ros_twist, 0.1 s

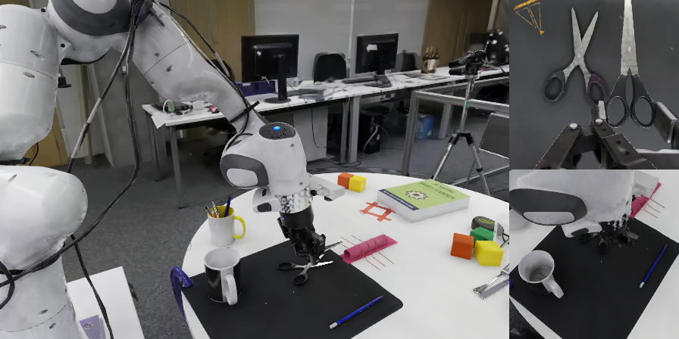R 551 -14 103, 26 3 -96, 15 -99 1, 50. Camera 123 -586 615, 42 82 -37, 88 -47 -3

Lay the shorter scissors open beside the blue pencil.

twist: {linear: {x: 0.007, y: -0.086, z: -0.065}, angular: {x: 0.05, y: -0.15, z: -0.17}}
gripper: {position: 0.010}
